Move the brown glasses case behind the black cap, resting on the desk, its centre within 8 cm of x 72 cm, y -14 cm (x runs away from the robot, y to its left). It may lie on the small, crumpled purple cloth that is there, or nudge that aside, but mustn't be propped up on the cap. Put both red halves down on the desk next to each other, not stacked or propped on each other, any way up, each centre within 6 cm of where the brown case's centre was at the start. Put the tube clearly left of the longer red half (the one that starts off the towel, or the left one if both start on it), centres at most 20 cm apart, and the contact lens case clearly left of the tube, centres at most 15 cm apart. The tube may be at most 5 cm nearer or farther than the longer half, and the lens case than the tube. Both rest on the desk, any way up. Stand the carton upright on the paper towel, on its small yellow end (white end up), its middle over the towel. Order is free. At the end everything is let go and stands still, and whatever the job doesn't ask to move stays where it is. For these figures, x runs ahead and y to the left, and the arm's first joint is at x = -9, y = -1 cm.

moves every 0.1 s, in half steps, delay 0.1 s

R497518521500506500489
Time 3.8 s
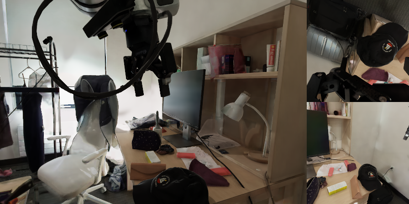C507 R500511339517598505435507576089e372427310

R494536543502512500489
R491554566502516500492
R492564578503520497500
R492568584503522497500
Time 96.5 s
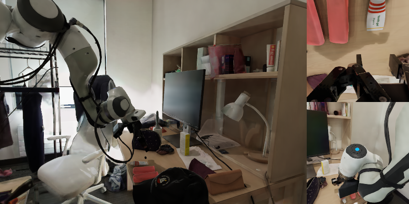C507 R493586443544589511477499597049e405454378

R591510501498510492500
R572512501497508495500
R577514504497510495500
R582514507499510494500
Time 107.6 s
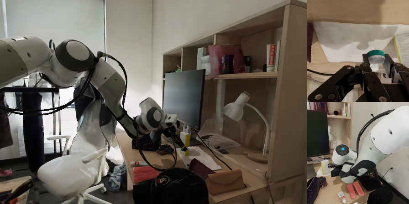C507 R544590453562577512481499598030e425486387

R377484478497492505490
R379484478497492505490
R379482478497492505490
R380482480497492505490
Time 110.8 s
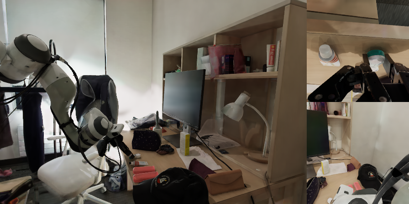C507 R471605459557579524457503590030e375479398

R504502499503504503490
hold
hold
hold
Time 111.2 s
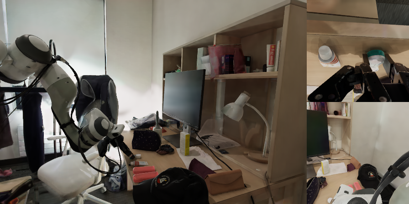C507 R471605459557579524459501591030e376479398

hold
R496496501
R496496501
R498496499
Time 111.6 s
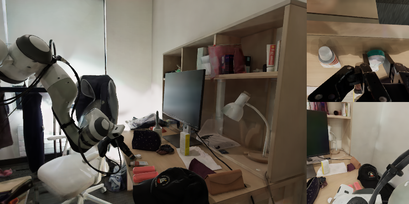C507 R472606459556579525459501591030e376479398

R498496499
R498496499
R498496499
R498496499
R499498496
R499500494
R499502494
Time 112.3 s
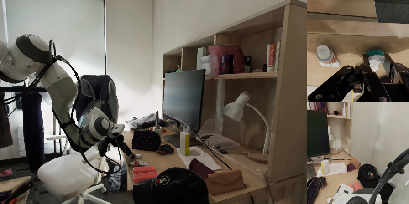C507 R471605460556579525459500591030e376479398

R499502494
R499502494
R501500494
R501500496
hold
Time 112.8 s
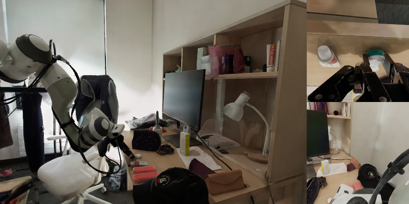C507 R471605459556579525459501591030e376479398

hold
hold
R500500500500500500514
R500500500500500500511
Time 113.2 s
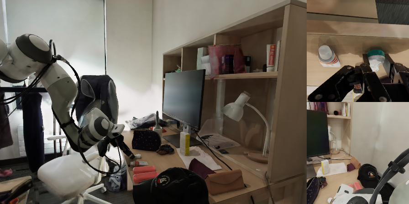C507 R471605459556579525459501591030e376479398

R500500498500500500511
R500498500
R500478500
R500456500
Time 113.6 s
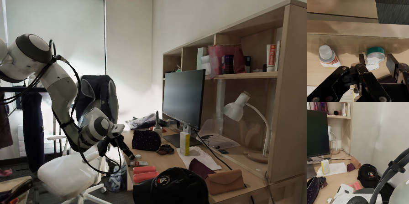C507 R471605459556579525459501591041e376478397

R500422500
R501396496
R501380494
R494376491
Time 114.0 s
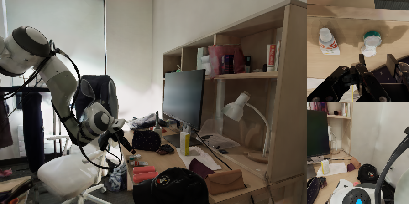C507 R472596460556579526459500591041e377471394

R489392490
R487410489
R489444488
R491470490
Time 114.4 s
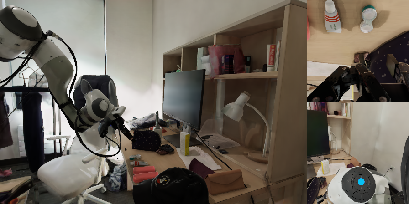C507 R472581460556579525459499591041e376460388

R496486493
R499494496
R501494498
R502492501
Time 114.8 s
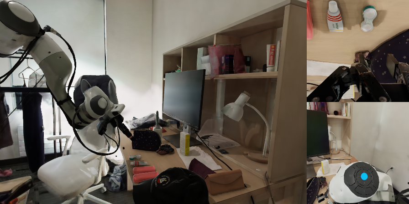C507 R471579459555580525459499591041e376457385

R502492501
R502494501
hold
hold
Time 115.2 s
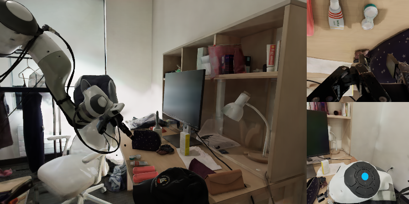C507 R471577459556579525458501591041e375457385

R502504501
R502504501
R502504501
R503504503
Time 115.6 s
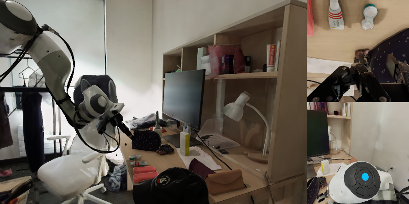C507 R471577459556579525459500591041e374457385

R503502503
R503502503
R503500503
R501498506
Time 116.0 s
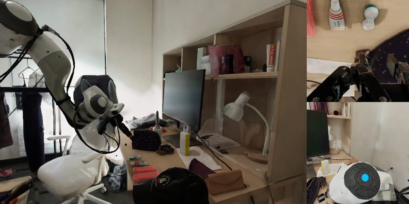C507 R471578459556579524459501591041e374457385

R501498506
R501498506
R501498506
R501498504
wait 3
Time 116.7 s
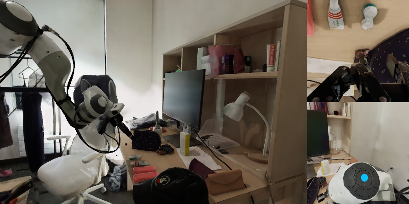C507 R471577459556579525459501591041e374457385

hold
hold
hold
hold
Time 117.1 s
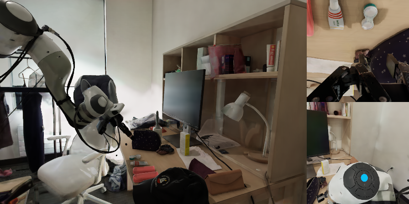C507 R471577459556579525459501591041e374457385

hold
hold
hold
hold
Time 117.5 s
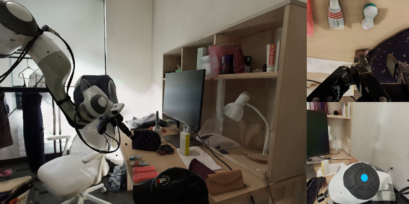C507 R471577459556579525459501591041e374457385

hold
hold
hold
hold
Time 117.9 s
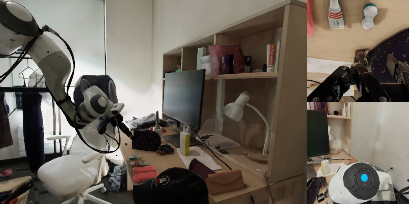C507 R471577459556579525459501591041e374457385

done
